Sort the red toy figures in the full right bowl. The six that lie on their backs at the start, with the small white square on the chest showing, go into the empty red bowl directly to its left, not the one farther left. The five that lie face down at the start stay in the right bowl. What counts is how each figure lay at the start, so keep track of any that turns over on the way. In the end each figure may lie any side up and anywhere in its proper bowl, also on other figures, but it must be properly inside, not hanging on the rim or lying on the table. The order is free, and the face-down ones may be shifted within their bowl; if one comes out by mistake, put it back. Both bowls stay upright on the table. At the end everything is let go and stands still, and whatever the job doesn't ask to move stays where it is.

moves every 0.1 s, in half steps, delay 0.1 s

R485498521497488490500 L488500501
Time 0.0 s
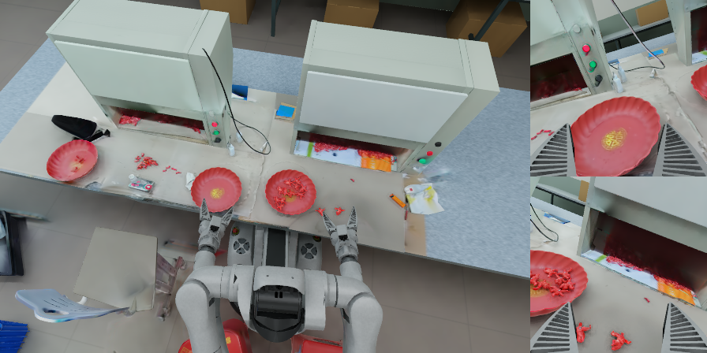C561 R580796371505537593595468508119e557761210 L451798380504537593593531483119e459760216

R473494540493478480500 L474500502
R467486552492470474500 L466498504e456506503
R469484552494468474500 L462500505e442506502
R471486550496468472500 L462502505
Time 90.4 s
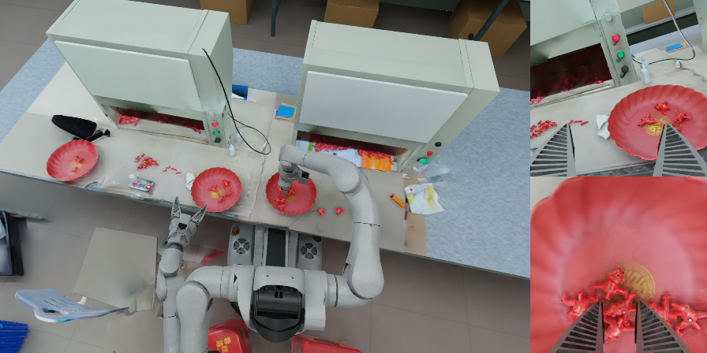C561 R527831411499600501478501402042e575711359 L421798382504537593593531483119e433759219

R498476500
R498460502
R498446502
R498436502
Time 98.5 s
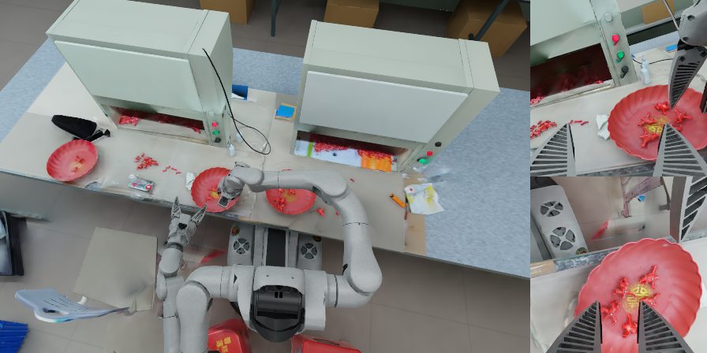C561 R457813395474595520412469535048e561728359 L421798382504537593593531483119e433759219

R572488501486506497500
R572490501484506497493e550470505
R572490499484506497500e548466503
R571488509488506497493
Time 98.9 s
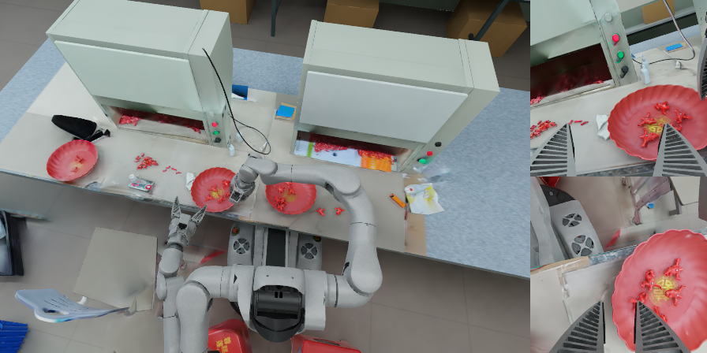C561 R471812394477597510413475542039e570725360 L421798382504537593593531483119e433759219

R573492505486506497500
R572498501484506495494
R572500503484508495500e536478496
R572502501486508495491e536472496
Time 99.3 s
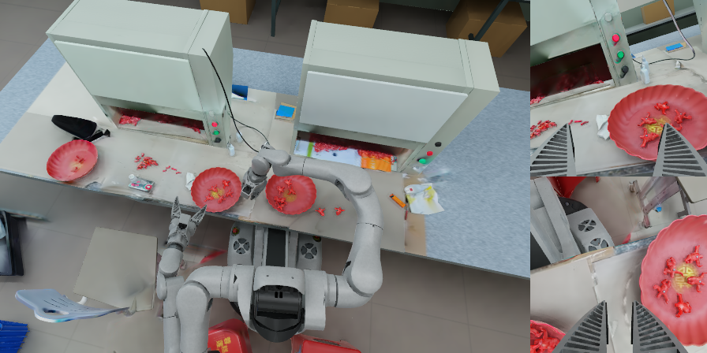C561 R484811394480598500414482548031e578723359 L421798382504537593593531483119e433759219

R571494509488506497493
R571496505488506497500
R572502503486506495500
R572506499486506495500e526480494
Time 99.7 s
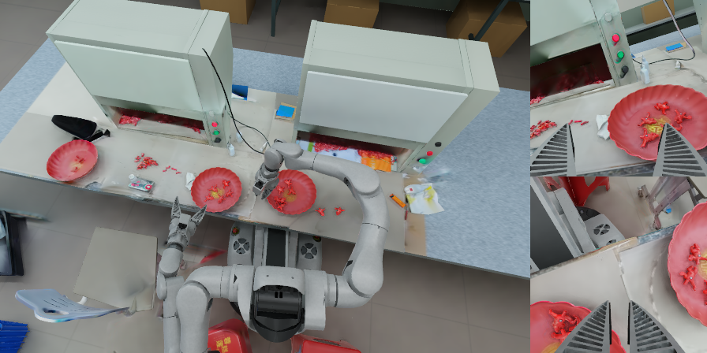C561 R500812395483598491416490553023e586720358 L421798382504537593593531483119e433759219

R570510497486506497500e526476492
R565500506492504497500
R564504504492504497500
R540504499494504498500
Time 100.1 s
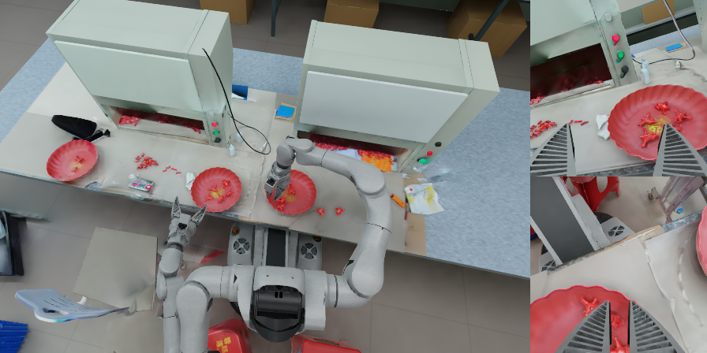C561 R512814394485597484417497556023e590718357 L421798382504537593593531483119e433759219

R534510498494502498500e512482495
R536518494494502498500e510478495
R532508504
R516500503
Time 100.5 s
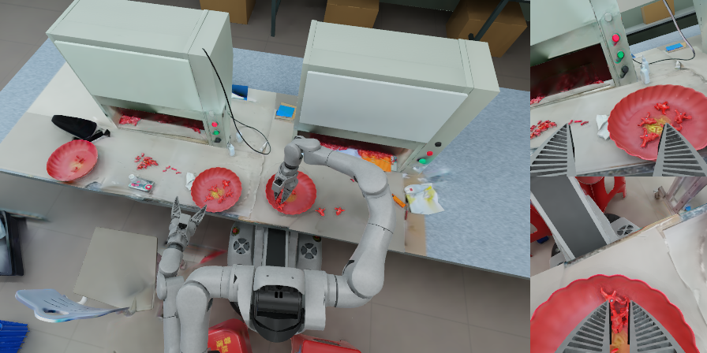C561 R520818393486597480418500558023e593717356 L421798382504537593593531483119e433759219

R512508499
R508514497e496482500
R508516495e494480500
R500504500
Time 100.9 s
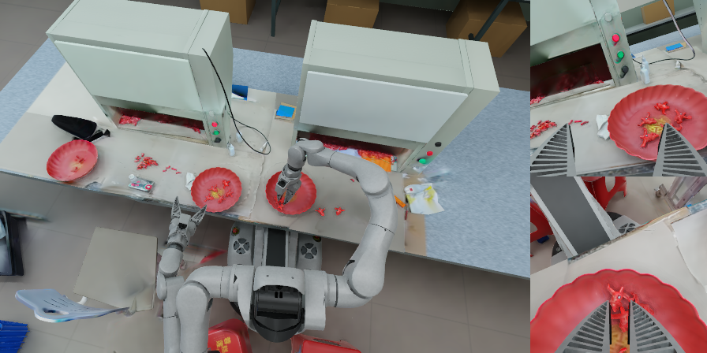C561 R523821392486597480419500558023e594716355 L421798382504537593593531483119e433759219

R500504500
R502506498
R504508498e492486503
R504510496e490484503
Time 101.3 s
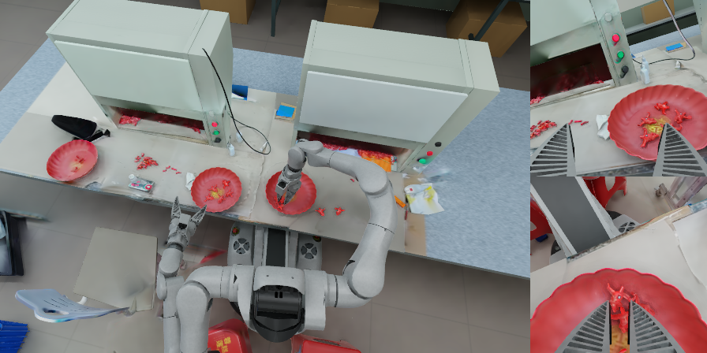C561 R524823391486597479419500558023e594714355 L421798382504537593593531483119e433759219

R498502502
R498498504
hold
hold
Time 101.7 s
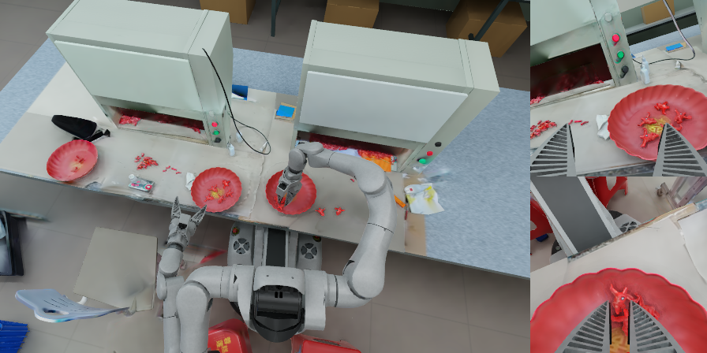C561 R524824391486597480418500558023e593713355 L421798382504537593593531483119e433759219

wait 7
R500504500498496500500
R500508500498494500500
R500514496498492500500
R500514496500492498500
R500512496e486494505
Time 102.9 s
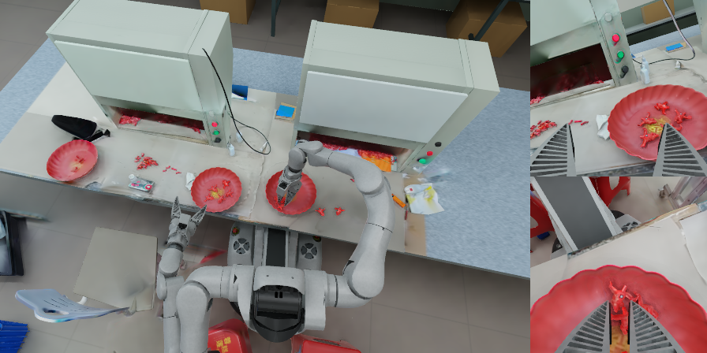C561 R524825392486597479416500555023e592714356 L421798382504537593593531483119e433759219

R498512494e488490503
R496508498
R496510498
R498510498
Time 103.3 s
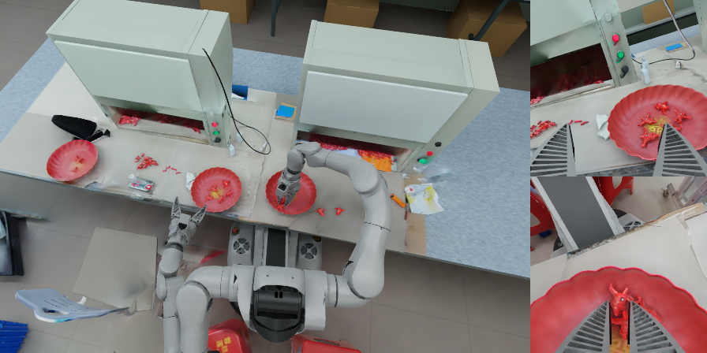C561 R523827391487597479416500553023e590714356 L421798382504537593593531483119e433759219

R502510502
R506510506
R508508505
R508508503e494496502
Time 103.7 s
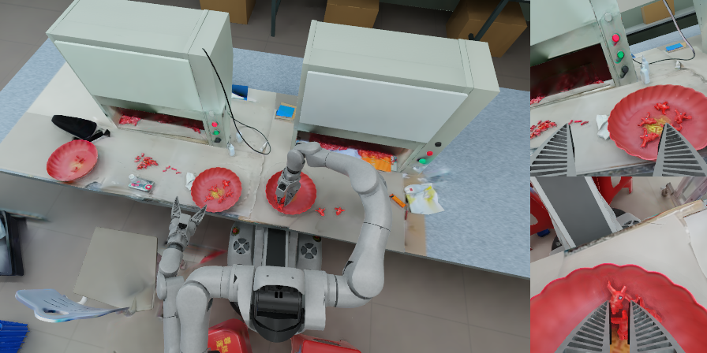C561 R523828393487597479416500554023e590713357 L421798382504537593593531483119e433759219

R506510500508500493500e492468501
R498508500519500489500
R498502498515498491500
R500500500515498489500
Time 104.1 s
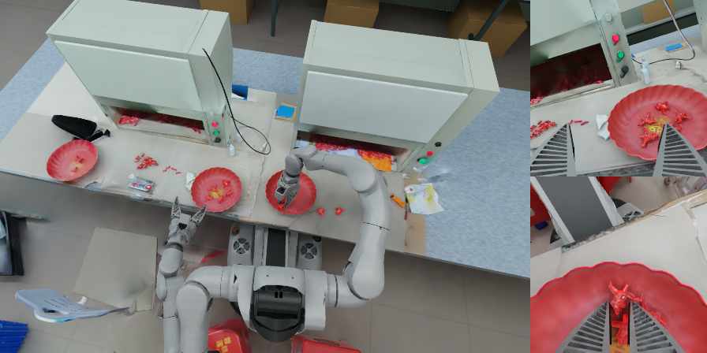C561 R524830392491599486416500554023e588708356 L421798382504537593593531483119e433759219

R502506502521498487500
R500504498515498491500
R502500498506498496500
hold
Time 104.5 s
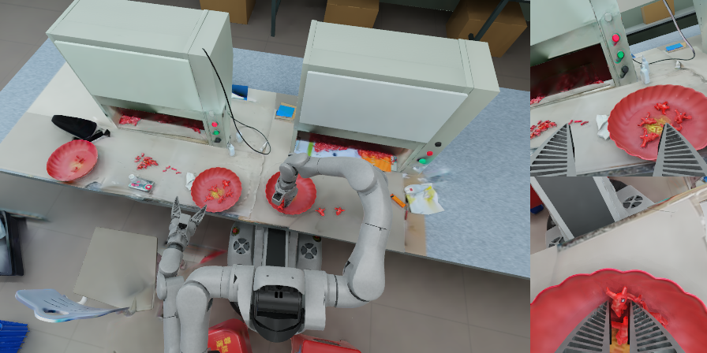C561 R524830392497600495416500554023e586703356 L421798382504537593593531483119e433759219

hold
hold
hold
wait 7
R500498500498506494500
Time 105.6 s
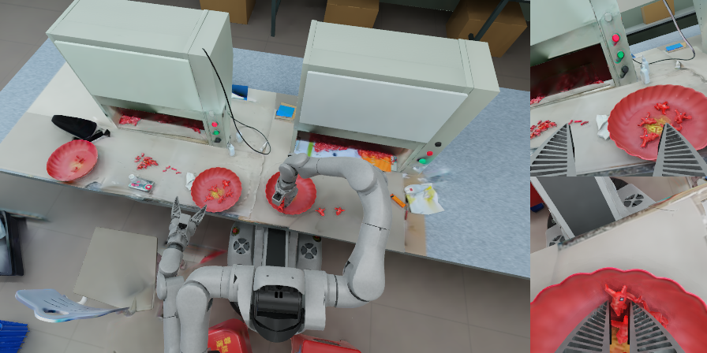C561 R524831392498600496415500553023e586702356 L421798382504537593593531483119e433759219

R498498498495512488500
R490498497493516488500
R489502493493514486500
R492504497495508492495
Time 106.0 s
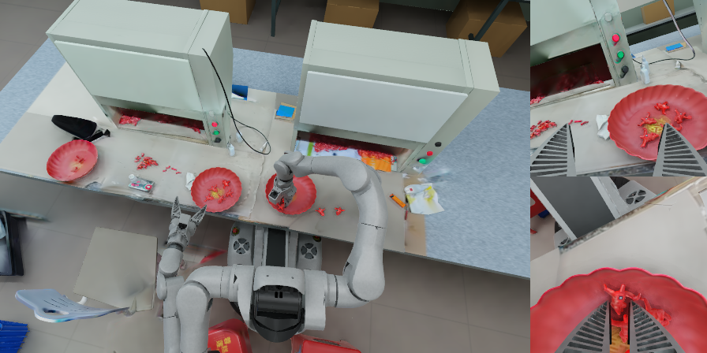C561 R524830392505600492420509560023e581703357 L421798382504537593593531483119e433759219

R490504497498502500495
R494502496498502502495
R494502496498502502495
R494502496498500502495
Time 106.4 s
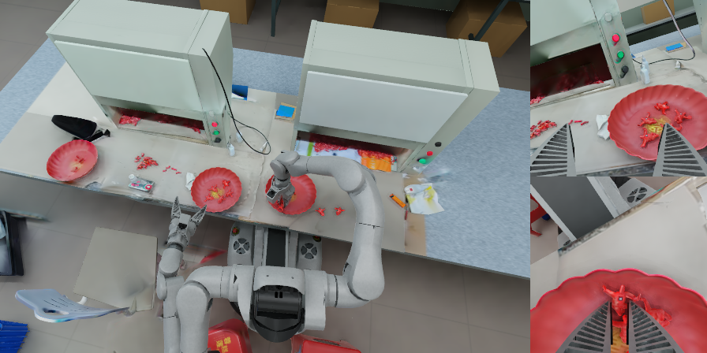C561 R524830392508599491422511561020e578704358 L421798382504537593593531483119e433759219

R494502496498500502495
R494502496500500502508
R494502496
R494502496
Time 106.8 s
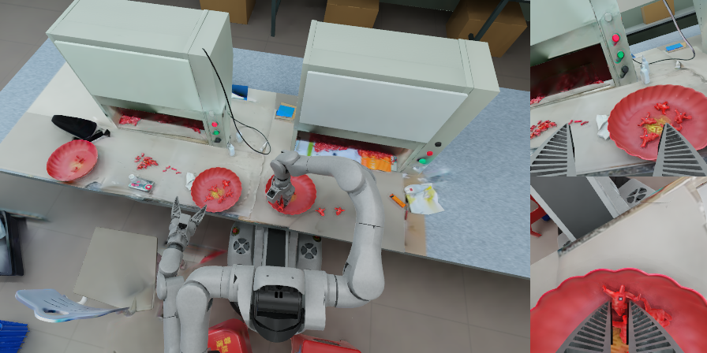C561 R524830392507599491422511562020e579705358 L421798382504537593593531483119e433759219

R494500496
R494500496
R494500496
R494500496
R494502496
R498498498
R500496500
R500494500
R500492500
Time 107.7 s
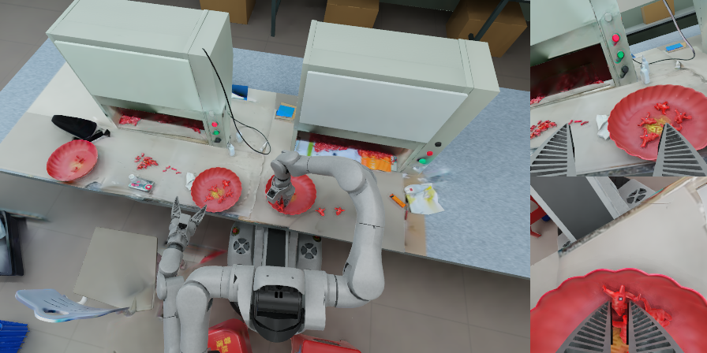C561 R524830392507599491422511561020e579704358 L421798382504537593593531483119e433759219

R502484500
R502478502
R502462502
R500450502
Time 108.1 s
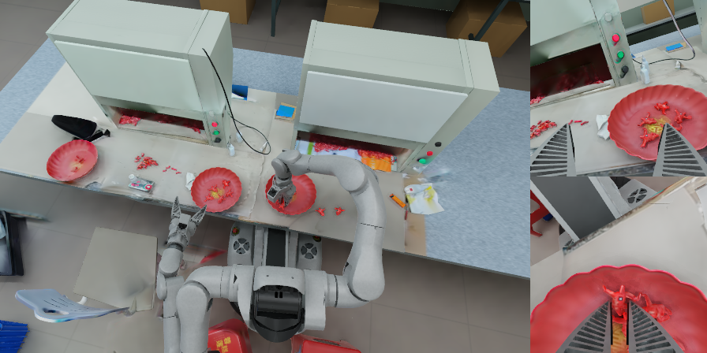C561 R525826392507599491422511561020e580702357 L421798382504537593593531483119e433759219

R500444504
R500442504
R498462502
R496484500
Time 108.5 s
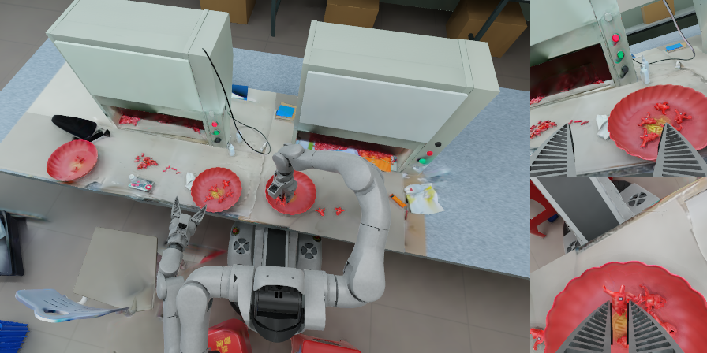C561 R526817392507599491422511561020e581697356 L421798382504537593593531483119e433759219

R496496498
R496496498
R496496500
R496496500
hold
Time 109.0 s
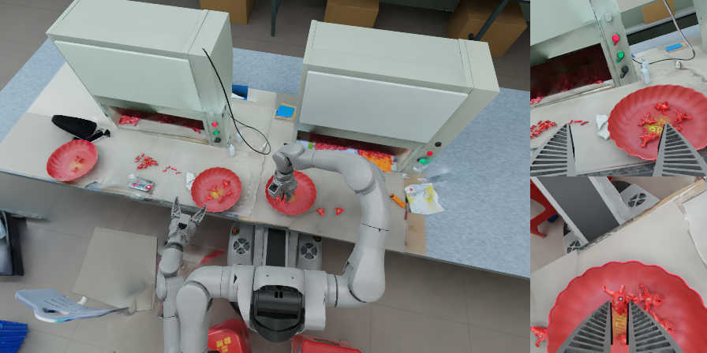C561 R525816392507599491422511561020e581696355 L421798382504537593593531483119e433759219

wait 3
R480486501502506500500
R460472503504510502500
R444474506506512504500
R438484504508514503500
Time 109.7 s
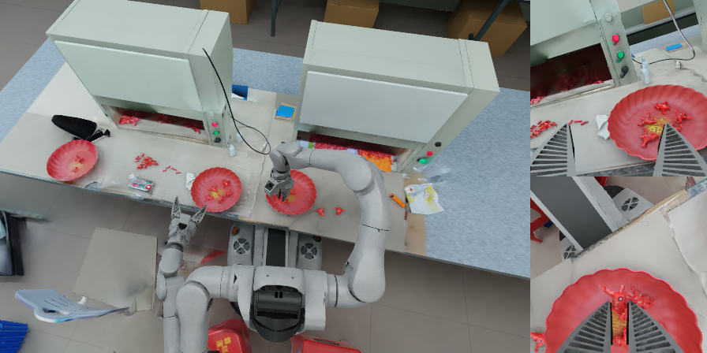C561 R520813392505600492425509565020e579695355 L421798382504537593593531483119e433759219

R434492502510516503500
R434494500508516505500
R434494498508518505500
R432496501510520505500
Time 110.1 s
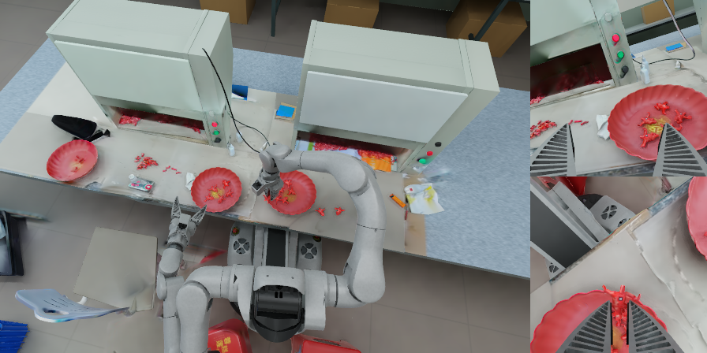C561 R506810392500600497433502574020e573693356 L421798382504537593593531483119e433759219

R434498498510520505500
R434500498509520507500
R434502496509520507500e470522506
R434504496509520507500
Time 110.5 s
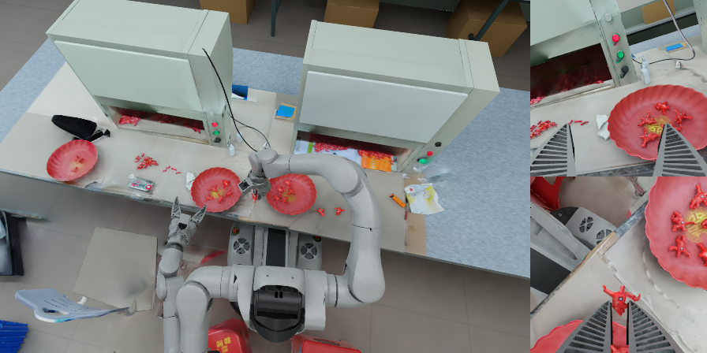C561 R492808392495600504444493583020e566694356 L421798382504537593593531483119e433759219

R435508494507522508500
R436508496507522508500
R434508496507520510500
R434510496507520510500e462548505
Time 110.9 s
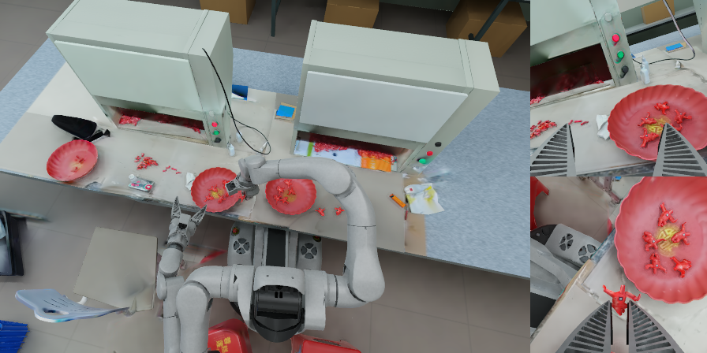C561 R477808392489599511458485590020e559699357 L421798382504537593593531483119e433759219

R434512496507518508500e458556503
R437520494505518508500
R435522494505516508500
R435524494503516508500
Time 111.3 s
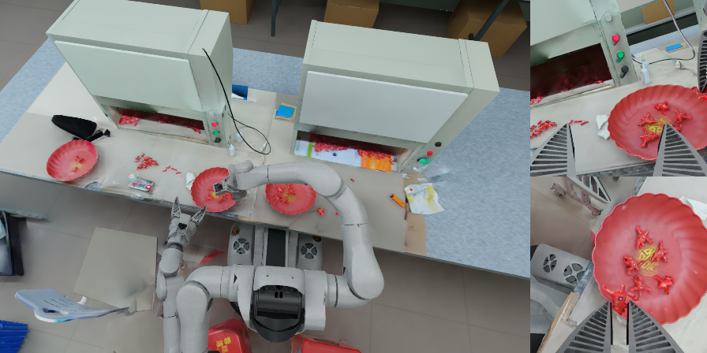C561 R462809392483597518473478594020e549708356 L421798382504537593593531483119e433759219

R434528496503514508500
R436534496502512506500
R446540496500508502500
R458542495
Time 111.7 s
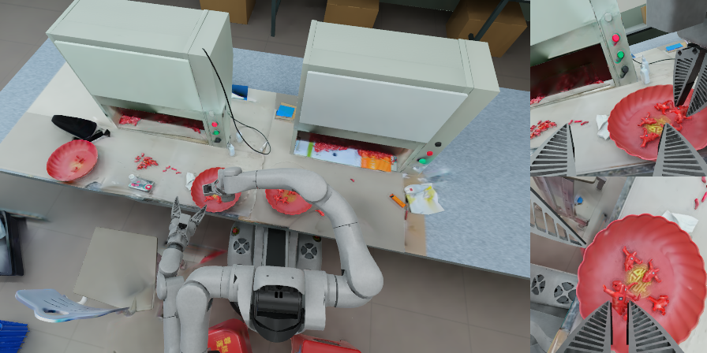C561 R451813393481596521482475595020e541716354 L421798382504537593593531483119e433759219

R468538498e465542482
R480524497e481532489
R487524493
R492524499
